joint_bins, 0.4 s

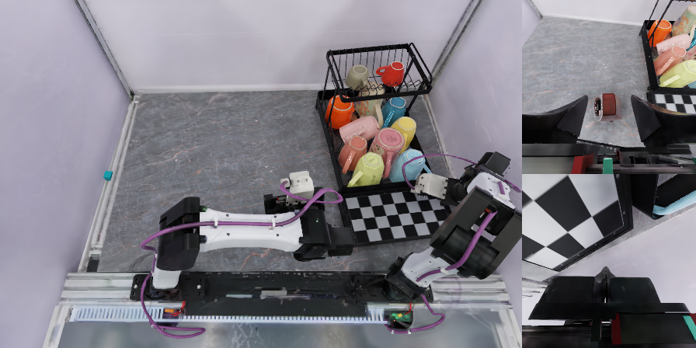R joints -41 86 48 -32 -4 -114, 239 -537 72, 32 -17 -93, 90 -25 36, 0. L joints -84 111 93 -80 -70 -99, 183 -26 196, 93 15 -35, 16 -99 1, 87. Camera -171 20 942, 50 3 -87, 1 -100 -3

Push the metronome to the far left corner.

128 128 128 127 128 128 0 127 134 113 143 130 124 255
